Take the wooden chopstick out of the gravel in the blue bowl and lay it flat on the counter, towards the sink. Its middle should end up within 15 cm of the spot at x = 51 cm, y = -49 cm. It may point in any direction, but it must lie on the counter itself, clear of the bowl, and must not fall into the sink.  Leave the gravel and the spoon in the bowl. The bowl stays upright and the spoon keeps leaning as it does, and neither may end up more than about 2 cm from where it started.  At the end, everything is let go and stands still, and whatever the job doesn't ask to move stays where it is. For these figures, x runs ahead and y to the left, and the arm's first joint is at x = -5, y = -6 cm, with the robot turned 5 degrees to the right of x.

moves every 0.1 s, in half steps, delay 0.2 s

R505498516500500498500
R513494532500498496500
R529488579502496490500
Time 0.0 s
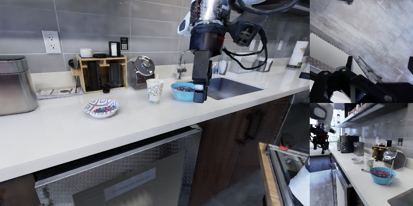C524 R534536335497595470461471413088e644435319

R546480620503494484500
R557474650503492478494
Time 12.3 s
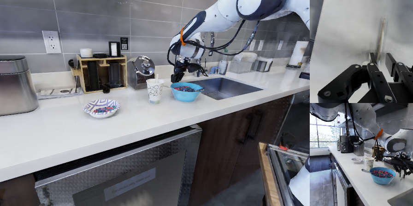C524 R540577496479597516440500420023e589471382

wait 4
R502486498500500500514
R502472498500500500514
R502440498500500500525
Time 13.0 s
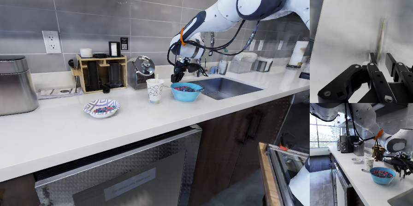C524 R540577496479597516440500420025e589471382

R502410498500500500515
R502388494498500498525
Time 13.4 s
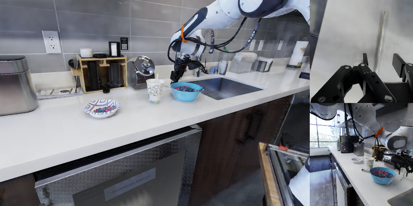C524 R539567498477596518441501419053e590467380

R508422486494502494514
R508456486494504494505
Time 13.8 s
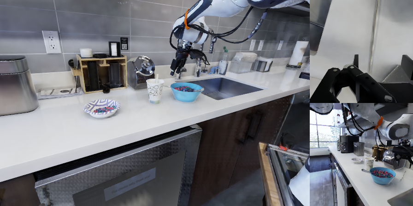C524 R539556498476595517442500419070e592463378

R508494490496504492500
R508494492496504492500
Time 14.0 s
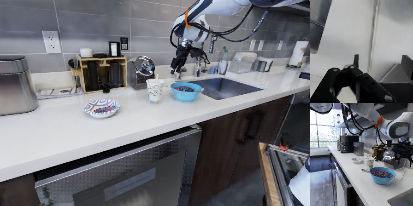C524 R539555497476596517442500419070e592462377

R508494492496504492500
R506494492496504494500
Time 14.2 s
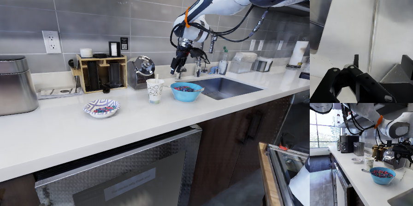C524 R540556497477596517441500419070e592462377

R502492496
R502494498
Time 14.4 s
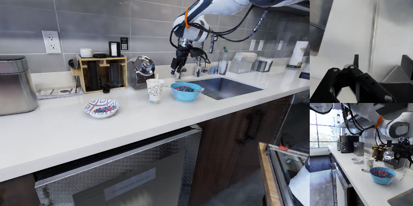C524 R540555496479596516441500419070e592462377

R500496500
hold
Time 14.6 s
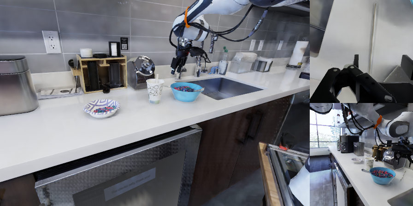C524 R540555496480597516440500420070e592462377

hold
hold
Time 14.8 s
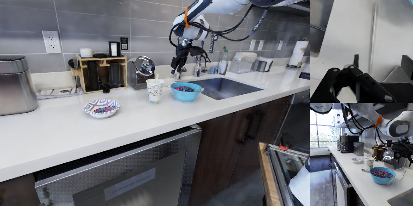C524 R540555496480597516440500420070e592462377

hold
hold
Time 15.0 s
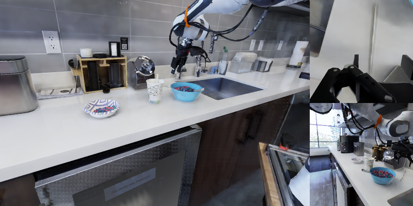C524 R540555496480597516440500420070e592462377

hold
hold
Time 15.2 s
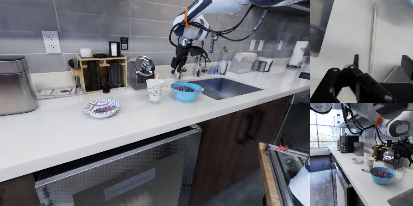C524 R540555496480597516440500420070e592462377

hold
hold
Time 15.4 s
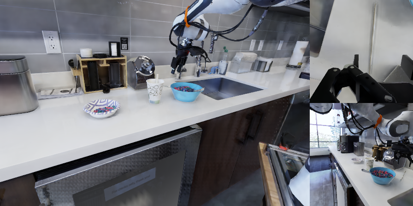C524 R540555496480597516440500420070e592462377

hold
hold
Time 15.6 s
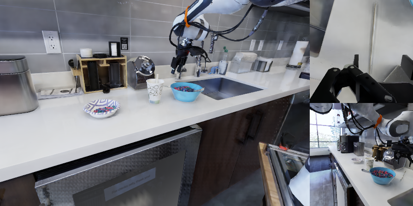C524 R540555496480597516440500420070e592462377

hold
hold
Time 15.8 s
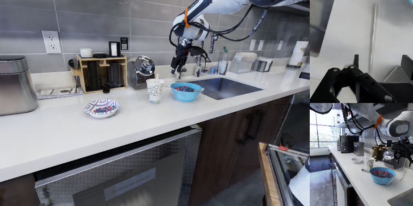C524 R540555496480597516440500420070e592462377

hold
hold
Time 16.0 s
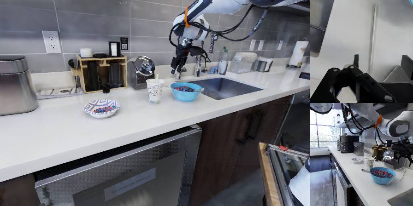C524 R540555496480597516440500420070e592462377

done
